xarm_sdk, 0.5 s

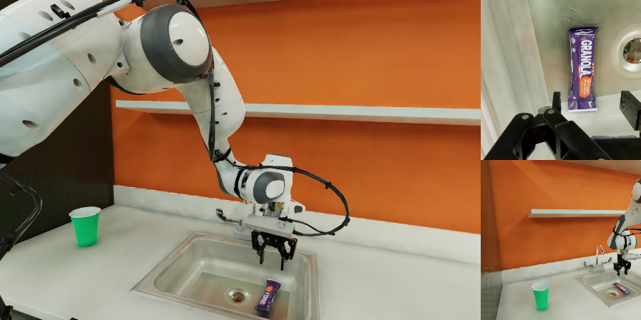R 580 -279 126, -1 -1 -100, 15 99 -1, 64. Camera -100 -353 560, 95 27 -16, 28 -96 4
arm.set_servo_cartesian([579.8, -278.6, 125.8, -179.3, -0.5, 171.6])
arm.set_gripper_position(614)

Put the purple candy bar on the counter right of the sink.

arm.set_servo_cartesian([581.2, -277.0, 73.1, -179.9, -0.7, 172.2])
arm.set_gripper_position(622)
